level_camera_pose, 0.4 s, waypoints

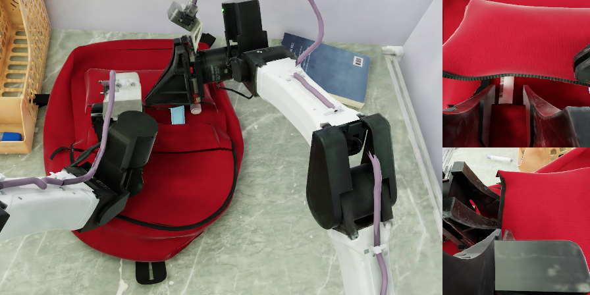R -49 624 465, -97 14 -20, -13 40 91, 4. L -103 686 447, -16 31 94, 99 0 17, 30. Camera 760, 10 86 51, 99 -12 0
R488656366403514480487540591004 L474672362484531594599500517030

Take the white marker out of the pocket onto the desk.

R488656366403514480487540591000 L474672362484531594599500517005
